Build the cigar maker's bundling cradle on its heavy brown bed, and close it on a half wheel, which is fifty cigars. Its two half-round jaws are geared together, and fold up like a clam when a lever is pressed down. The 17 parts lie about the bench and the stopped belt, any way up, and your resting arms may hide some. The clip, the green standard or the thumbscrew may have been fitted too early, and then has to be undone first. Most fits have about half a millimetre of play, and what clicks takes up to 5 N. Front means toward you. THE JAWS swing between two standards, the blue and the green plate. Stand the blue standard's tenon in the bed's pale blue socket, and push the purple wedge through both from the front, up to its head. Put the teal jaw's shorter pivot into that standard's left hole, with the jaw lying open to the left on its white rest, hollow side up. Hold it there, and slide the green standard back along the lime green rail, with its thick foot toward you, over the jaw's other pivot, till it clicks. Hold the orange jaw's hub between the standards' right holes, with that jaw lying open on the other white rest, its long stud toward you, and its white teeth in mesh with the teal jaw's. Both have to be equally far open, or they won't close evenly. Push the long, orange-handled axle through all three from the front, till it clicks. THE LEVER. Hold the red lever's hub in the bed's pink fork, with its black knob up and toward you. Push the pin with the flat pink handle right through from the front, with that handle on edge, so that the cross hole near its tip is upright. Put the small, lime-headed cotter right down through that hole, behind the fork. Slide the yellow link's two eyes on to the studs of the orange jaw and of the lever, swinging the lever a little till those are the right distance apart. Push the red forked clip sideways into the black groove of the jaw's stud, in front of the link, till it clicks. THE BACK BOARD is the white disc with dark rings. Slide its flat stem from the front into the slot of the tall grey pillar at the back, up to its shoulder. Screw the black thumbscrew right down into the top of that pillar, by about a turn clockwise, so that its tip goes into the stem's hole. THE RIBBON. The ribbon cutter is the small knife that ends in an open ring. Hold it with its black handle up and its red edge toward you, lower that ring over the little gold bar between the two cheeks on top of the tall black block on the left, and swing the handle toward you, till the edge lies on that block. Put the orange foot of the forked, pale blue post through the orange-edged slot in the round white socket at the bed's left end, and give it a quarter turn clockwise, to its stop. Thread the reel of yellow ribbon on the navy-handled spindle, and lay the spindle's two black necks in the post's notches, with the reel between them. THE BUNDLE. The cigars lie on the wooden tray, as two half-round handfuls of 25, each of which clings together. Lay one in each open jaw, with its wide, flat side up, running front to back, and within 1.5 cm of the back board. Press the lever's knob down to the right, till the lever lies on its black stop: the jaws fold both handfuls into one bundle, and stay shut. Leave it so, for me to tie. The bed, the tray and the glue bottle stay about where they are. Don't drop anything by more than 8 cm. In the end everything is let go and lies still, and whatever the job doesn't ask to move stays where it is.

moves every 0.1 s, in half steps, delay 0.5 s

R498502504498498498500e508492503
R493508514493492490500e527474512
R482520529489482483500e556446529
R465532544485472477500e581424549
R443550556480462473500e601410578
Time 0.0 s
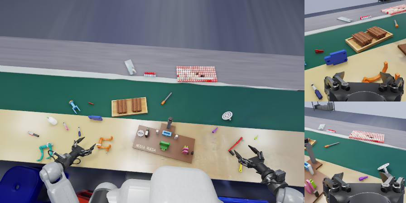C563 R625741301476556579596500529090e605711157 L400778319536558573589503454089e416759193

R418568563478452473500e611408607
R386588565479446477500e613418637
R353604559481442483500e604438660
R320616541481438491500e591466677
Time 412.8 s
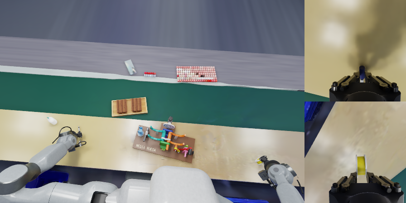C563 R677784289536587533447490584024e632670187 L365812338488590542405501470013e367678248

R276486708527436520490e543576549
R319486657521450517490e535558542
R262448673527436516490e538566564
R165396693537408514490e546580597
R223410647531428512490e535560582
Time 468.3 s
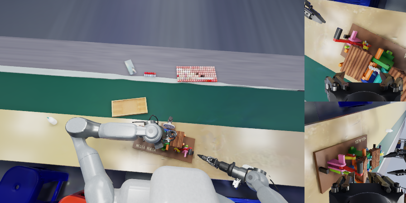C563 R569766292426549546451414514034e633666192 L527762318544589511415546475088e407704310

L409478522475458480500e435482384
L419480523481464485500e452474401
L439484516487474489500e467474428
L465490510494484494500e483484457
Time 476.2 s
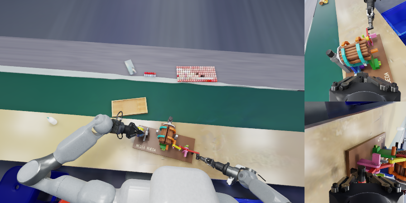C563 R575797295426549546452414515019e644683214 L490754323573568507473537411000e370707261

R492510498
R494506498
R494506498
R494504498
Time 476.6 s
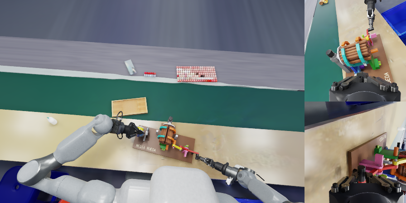C563 R575799295426549546452414515019e645684216 L490754323573568507473537411000e370707261

R494504498
R494506498
R494506498
R494504498
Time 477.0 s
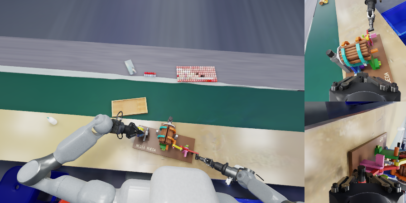C563 R574800295426549546452413514019e645685216 L490754323573568507473537411000e370707261

R494504498
R494506498
R494506498
R494504498
R494504498
R494506498
R496504498500498500516
R498500500500498500516
R498500500500498500514
R502500500500500500505
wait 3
L519538511e509516519
L563628522500498498500e532556556
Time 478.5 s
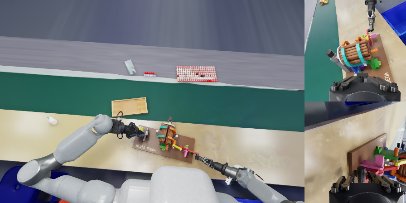C563 R574800295426549546452413514033e645685217 L490754323573568507473537411000e370708262

L600704504e555588579
L589686474494504502500e552578563
L543592475496504502500e528538530
L508520496
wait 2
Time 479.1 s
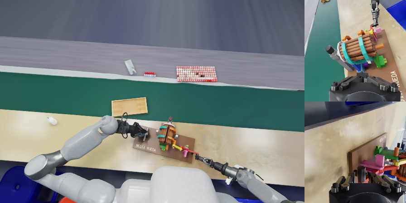C563 R574800295426549546452413514033e645685217 L498770328573567510475540412000e373713267

hold
hold
L508508500
L516518501
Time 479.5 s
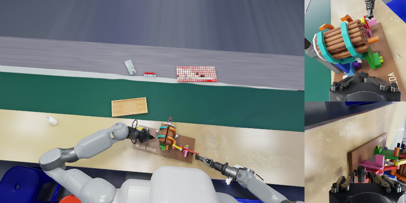C563 R574800295426548546452413514033e645685217 L507787324573568507473537411000e379722274

L518520499
L518522501
L520522501
L514516499
L514514499
L518518503
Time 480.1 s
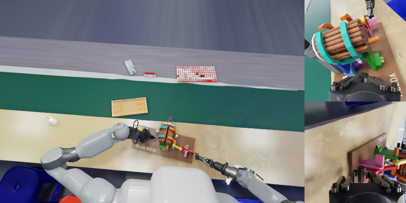C563 R574800295426548546452413514033e645685217 L509789325573568507473538411000e380723275

L514516499
L512516499
L516518501
L520520499
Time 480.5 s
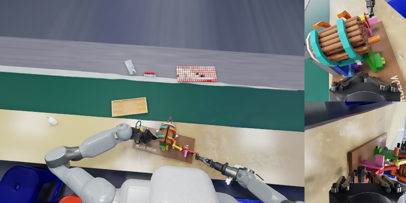C563 R574800295426548546452413514033e645685217 L512792325573568507473538411000e382725277

L518522501
L520522501
L518520499
L518520499
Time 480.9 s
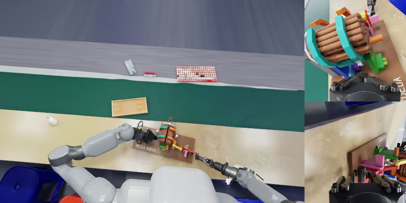C563 R574800295426548546452413514033e645685217 L515795325573568507473538411000e385728279

L520522501
L518520501
L514518501
L512516501
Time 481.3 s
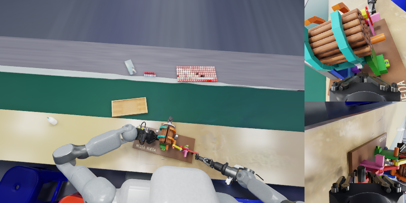C563 R574800295426548546452413514033e645685217 L519798325573568507473538411000e388731282

L512514499
L510512499
L504508500
L502504498
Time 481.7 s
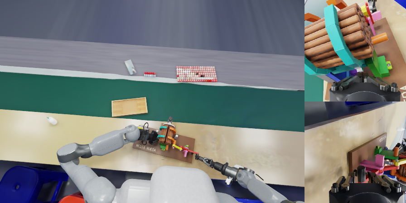C563 R574800295426548546452413514033e645685217 L523802326573568507473538411000e391734283

L500502502
L500502504
L502500504
L502498504
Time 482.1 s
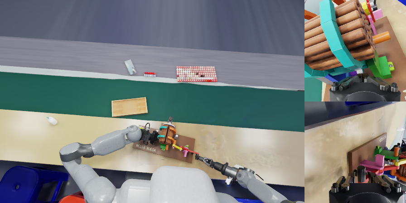C563 R574800295426548546452413514033e645685217 L525804326573568507473538411000e393735284

L502498506
L502500508
L502498508
L502498506
